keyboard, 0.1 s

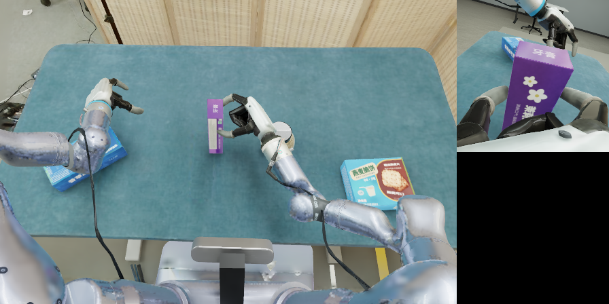R -29 673 441, -98 18 1, -3 -24 97, 56, tips 4 92 120, -9 140 136, -17 81 89, -32 82 77, -48 76 69. L -283 719 539, 70 57 43, -56 6 83, 88, tips 14 76 133, 27 154 141, 39 79 103, 47 79 80, 66 76 77. Camera 849, -1 89 46, 100 1 0

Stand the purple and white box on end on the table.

R> r1 w1 x47 L> z7
